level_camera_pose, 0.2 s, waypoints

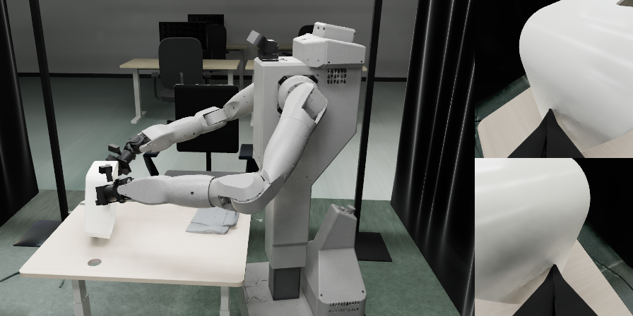R -541 722 1745, -50 43 -76, -86 -14 49, 0. L -512 712 1530, -69 41 59, 69 14 71, 0. Base. Camera 930, 0 34 94, 100 0 0
R365680686450543424414486549000 L372678632431541559569514571000 B500500500

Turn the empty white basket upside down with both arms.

R369679679450531419413476544000 L375678639429530564570525567000
